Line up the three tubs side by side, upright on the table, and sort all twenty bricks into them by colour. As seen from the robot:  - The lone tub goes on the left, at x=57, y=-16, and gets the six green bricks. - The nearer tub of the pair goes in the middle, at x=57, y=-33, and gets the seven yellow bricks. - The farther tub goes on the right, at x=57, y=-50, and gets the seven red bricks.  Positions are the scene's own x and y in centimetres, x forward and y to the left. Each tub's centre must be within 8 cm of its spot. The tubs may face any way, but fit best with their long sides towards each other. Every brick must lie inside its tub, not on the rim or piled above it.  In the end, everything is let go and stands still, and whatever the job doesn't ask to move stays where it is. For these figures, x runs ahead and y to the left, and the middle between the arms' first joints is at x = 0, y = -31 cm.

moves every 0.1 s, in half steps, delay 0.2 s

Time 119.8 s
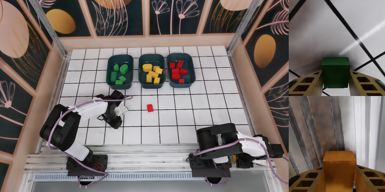C560 R606742293505600499488500401029 L448741342500600499576499435031

R486450502501500506472 L514406551500502500490
R484418502501500506472 L524404582505502495490
R500402502502500500490 L517438558
R506406501502500498490 L505478524494504503490
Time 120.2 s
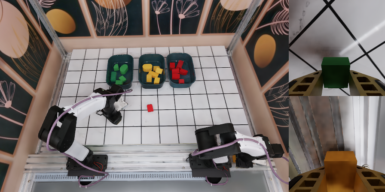C560 R606737293506600500488500401029 L450728350502600503577500436031

R494440503 L497508488487504506490
R486468502501500508490 L496512486487504506490
R484484502501500508490 L501510494490504503490
R488486501 L502510496492504503490
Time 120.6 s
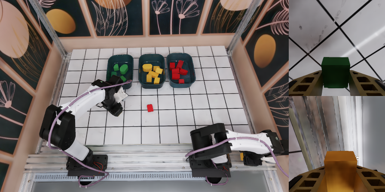C560 R608727294509600500488501401029 L450724353502600504577501436031

R494486501 L504506500494504503490
R496486502 L506498503
R498488502 L506496503
R500492502 L504496502
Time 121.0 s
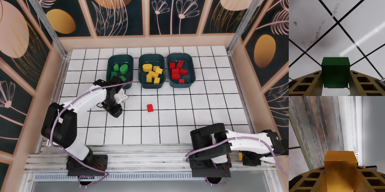C560 R607727293507600500488500401029 L450726352500600500576500436031

R498496502
hold
hold
hold
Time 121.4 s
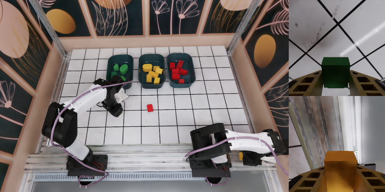C560 R606726293506600500488500401029 L450726353500600500576500435031

hold
R499500524502500504490 L499480506498502500490
R497500545505500507490 L495460511494504503490
R494496585509492509490 L505448558502520502490
R489494610512486513490 L512448597508534501490
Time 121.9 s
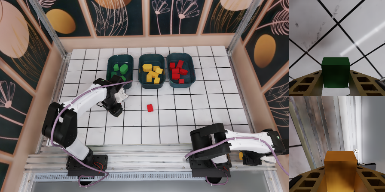C560 R607725296507600500490501400029 L450723354500600500575500434031

R484490635515478510490 L518466645520554500490
R481488643519474508490 L523478672532570500490
R468490649521468508490 L522492677537582506490
R461486656525464505490 L524496678541588509490
